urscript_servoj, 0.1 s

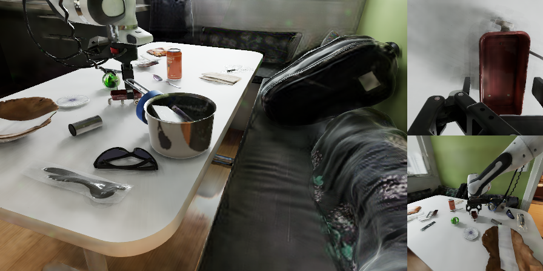R joints 18 58 -3 -71 4 132 44, 722 204 35, 0 1 -100, 52 86 1, 75. Camera 272 -507 356, 66 56 -50, 66 -75 4
servoj([0.3120, 1.0154, -0.0559, -1.2427, 0.0733, 2.2956, 0.7681])
rq_move(39)

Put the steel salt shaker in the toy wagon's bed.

servoj([0.3098, 0.8811, -0.0530, -1.3073, 0.0553, 2.2176, 0.7298])
rq_move(40)
